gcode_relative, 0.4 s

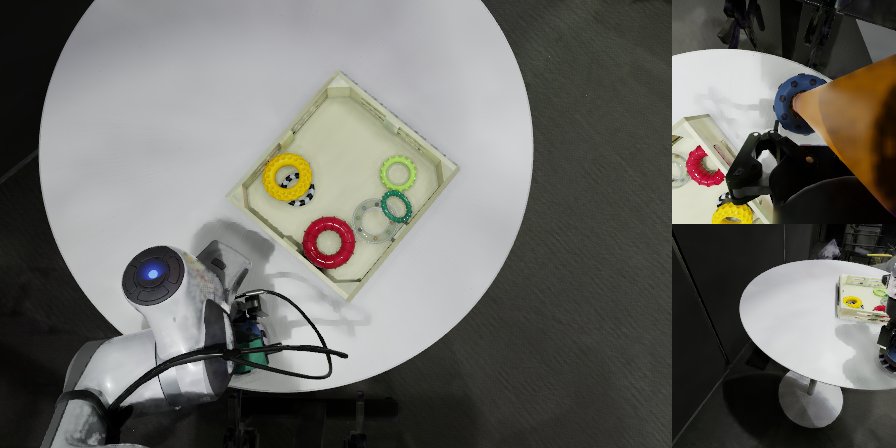R 429 95 49, -22 -7 -97, -26 97 -1, 82. Camera 496 -78 963, 12 0 -99, 4 -100 0

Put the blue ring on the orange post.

G91 G1 X0.5 Y-0.2 Z-0.5 A0.0 B-0.2 C0.0 S88.2
